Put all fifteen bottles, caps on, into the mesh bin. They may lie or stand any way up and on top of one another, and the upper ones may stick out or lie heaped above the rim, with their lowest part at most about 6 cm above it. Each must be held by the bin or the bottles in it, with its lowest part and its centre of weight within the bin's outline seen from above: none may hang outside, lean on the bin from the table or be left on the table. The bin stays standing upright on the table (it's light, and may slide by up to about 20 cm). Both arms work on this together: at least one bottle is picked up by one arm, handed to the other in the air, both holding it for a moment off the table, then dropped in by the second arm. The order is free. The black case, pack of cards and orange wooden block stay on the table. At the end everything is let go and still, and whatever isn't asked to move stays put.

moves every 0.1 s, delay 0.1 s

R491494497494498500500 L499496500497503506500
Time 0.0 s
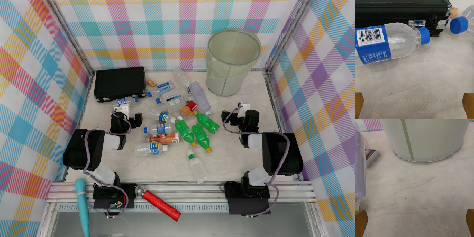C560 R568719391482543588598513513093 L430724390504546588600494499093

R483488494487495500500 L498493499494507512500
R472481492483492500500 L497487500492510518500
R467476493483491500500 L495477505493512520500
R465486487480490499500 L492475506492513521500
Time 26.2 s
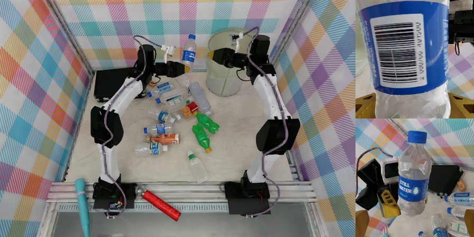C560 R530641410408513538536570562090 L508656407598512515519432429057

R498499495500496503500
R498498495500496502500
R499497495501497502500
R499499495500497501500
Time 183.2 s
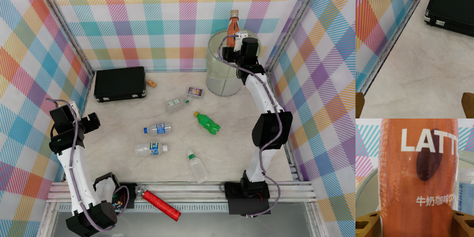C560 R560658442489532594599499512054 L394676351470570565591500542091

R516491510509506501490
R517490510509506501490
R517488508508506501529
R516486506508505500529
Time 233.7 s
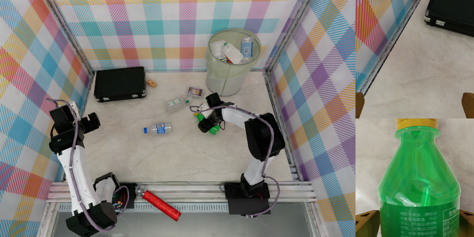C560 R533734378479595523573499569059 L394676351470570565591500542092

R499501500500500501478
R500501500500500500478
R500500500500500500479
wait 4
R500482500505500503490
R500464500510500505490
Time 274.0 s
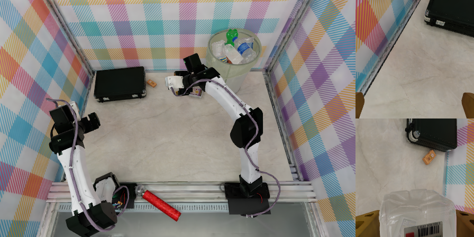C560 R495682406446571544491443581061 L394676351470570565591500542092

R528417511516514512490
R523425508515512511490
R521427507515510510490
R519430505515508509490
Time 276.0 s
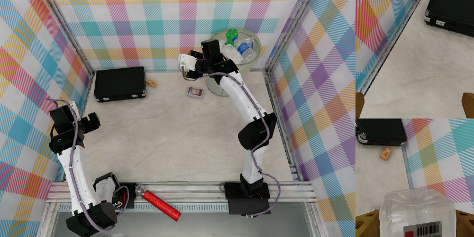C560 R508655417447551568524432570060 L394676351470570565591500542092

R531421502516512513490
R536418508516515517490
R533426508515514515490
R538426511515516517490
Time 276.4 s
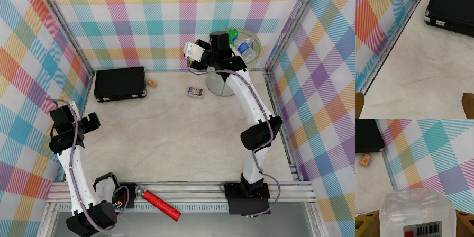C560 R514642421449540576537430561060 L394676351470570565591500542092

R539429513515517519490
R544424517516518523490
R537436513514515518490
R537442515513515519490
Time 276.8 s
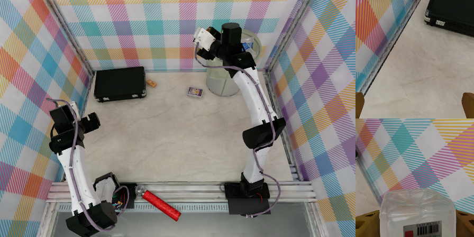C560 R523630426455527585554433550060 L394676351470570565591500542092

R536449518512515520490
R541455524511516523490
R547457526511518525490
R537462516510514519490
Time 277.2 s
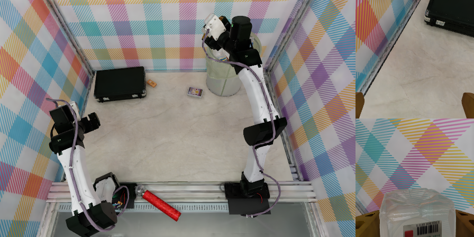C560 R532623434462516591570441540060 L394676351470570565591500542092

R536463514511513520490
R537464514511513521490
R543471518510514524490
R548482521508515525490
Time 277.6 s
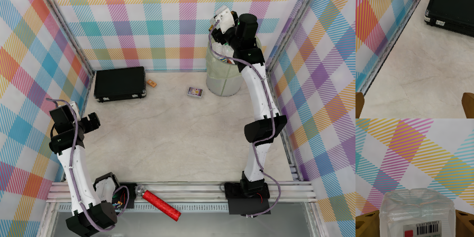C560 R540619440470507595583453530060 L394676351470570565591500542092

R546495520505515524490
R542505519503513523490
R536514516500512521490
R533518513499511519490
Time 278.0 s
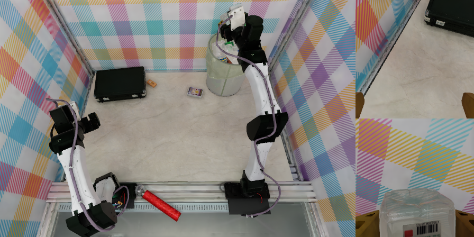C560 R551625446480504598594472521060 L394676351470570565591500542092

R528521510496511517490
R525523509493510516490
R520520508492509514490
R516522507491508511490
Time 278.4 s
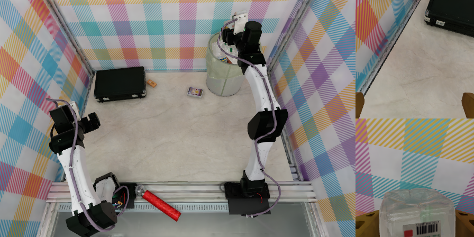C560 R556635450485511598598487517059 L394676351470570565591500542092

R514522506490508508490
R513510502494507505490
R513502500497506504490
R512496499499506504490
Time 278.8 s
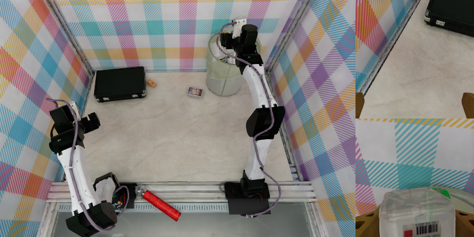C560 R557645453487521597599493515059 L394676351470570565591500542092

R511497500499505504490
R511499501498505504490
R511500501498505503490
R510500500498505503490
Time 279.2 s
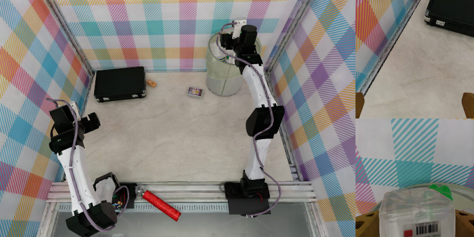C560 R557647454488523597599497513059 L394676351470570565591500542092

R509500500498505503490
R509500500498505503490
R508499499498504502521
R508497499499503502521
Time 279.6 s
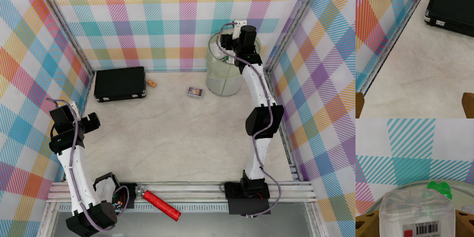C560 R558649454489525596599498512070 L394676351470570565591500542092

R507496498499503501517
R507493498500503501500
R507490497501503501500
R507488497502503501500
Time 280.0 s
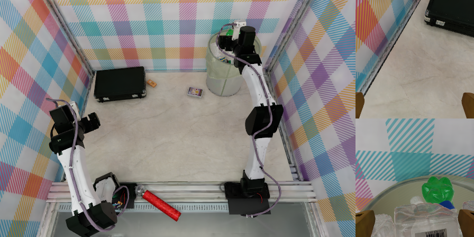C560 R558651455489526596599499512079 L394676351470570565591500542092

R507489497502503501500
R507490498501503500500
R506491498
R505492498
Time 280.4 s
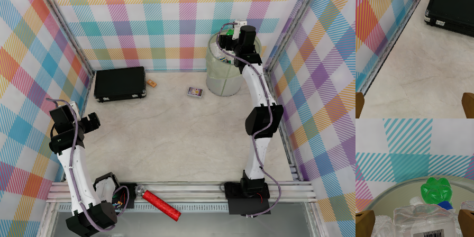C560 R559648454491525596600499510079 L394676351470570565591500542092

R503499499
R501501499
hold
hold
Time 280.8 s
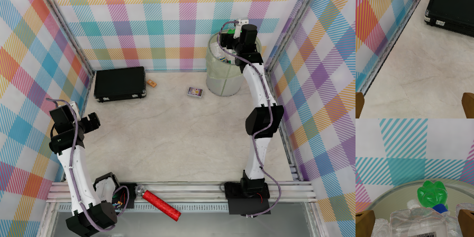C560 R560648454492525596600499509079 L394676351470570565591500542092

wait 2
R501494486
R502488472498499500500
R504482460
R505468453501500501500
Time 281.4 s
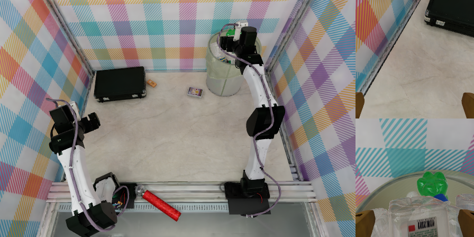C560 R560651450492531595600499509079 L394676351470570565591500542092

R505465451501500500500
R505470452498500500500
R505483454493500500500
R505494455488500499500
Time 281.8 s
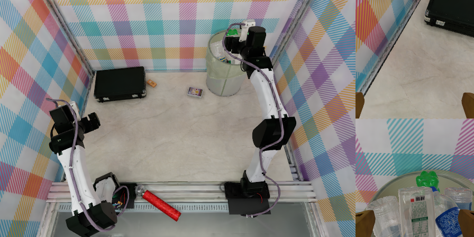C560 R562638435492529595600499509079 L394676351470570565591500542092

R506500454486500499500
R506500453486500499500
R506493453489500499500
R505487456492500500500
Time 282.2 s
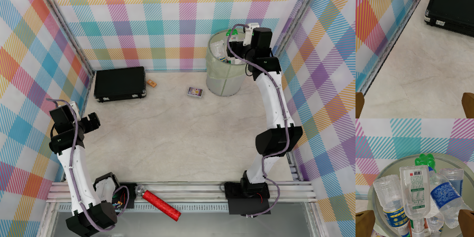C560 R563640424493543590600499508079 L394676351470570565591500542092

R504484462494500500500
R503485473497500500500
R503488477497500500500
R502491479496500500500
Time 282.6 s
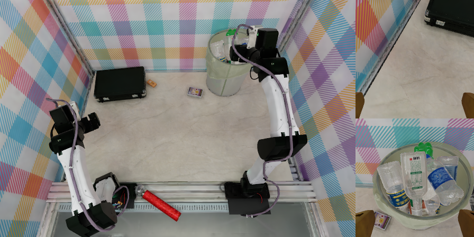C560 R564638416493548587600499508079 L394676351470570565591500542092

R503489479497500500500
R502487480498500500500
R502489482
R502489482498500500500
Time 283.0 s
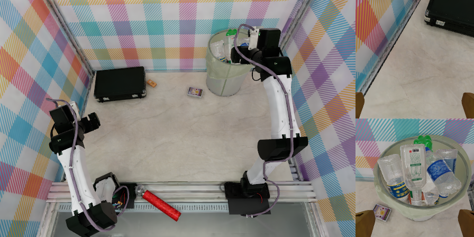C560 R565638412493552585600499508079 L394676351470570565591500542092

R502488482
R502486483500501500500
R501489487
R501489489
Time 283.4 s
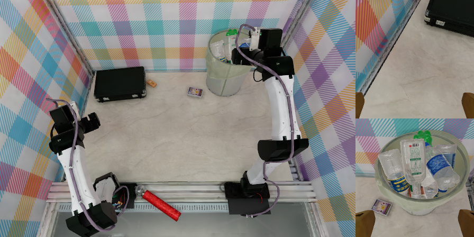C560 R565637409494555584600499508079 L394676351470570565591500542092

R501489492
R500490493
R500489493
R500489493
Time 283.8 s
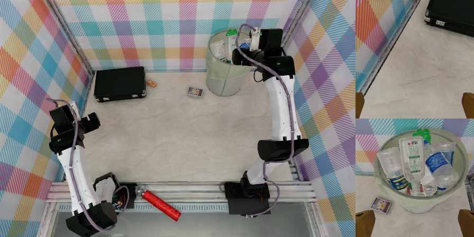C560 R565637409494555583600499507079 L394676351470570565591500542092

R500489494
R500491495
R499494497
hold
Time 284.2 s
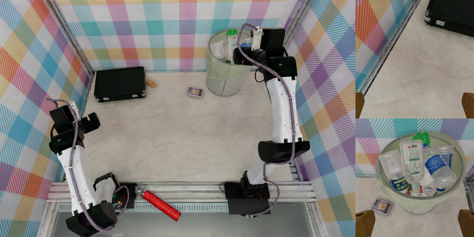C560 R566634407494553585600499507079 L394676351470570565591500542092

R499502501
R499503501
R499502501
R499502501
